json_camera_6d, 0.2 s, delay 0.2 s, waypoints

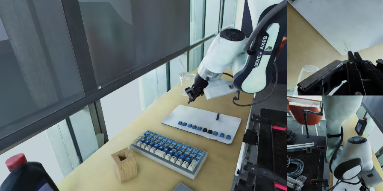R 224 14 800, -14 59 80, -92 23 -32, 8. Camera 450, -9 -91 -41
{"arm": {"position": [0.224, 0.014, 0.800], "rotation": [0.373, 0.778, -0.506, -0.918, 0.230, -0.324], "gripper": 0.008}}

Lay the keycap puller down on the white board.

{"arm": {"position": [0.238, 0.060, 0.794], "rotation": [0.380, 0.775, -0.504, -0.916, 0.239, -0.324], "gripper": 0.000}}
